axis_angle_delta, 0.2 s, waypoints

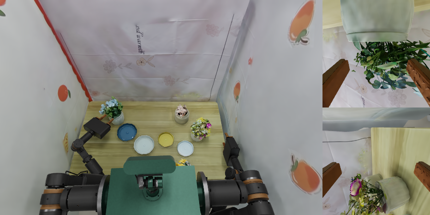R 349 -428 118, 92 0 -39, -39 2 -92, 72. L 537 320 119, 82 -52 -23, 53 85 0, 57. Camera -141 -43 1209, 57 0 -83, -3 -100 -2

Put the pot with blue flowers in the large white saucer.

right position: -0.1 -0.2 -0.1; rotation: -0.78 0.00 -0.62 0.1
left position: 1.1 -0.7 -0.3; rotation: 0.57 -0.30 -0.76 0.4; gripper: 5.5
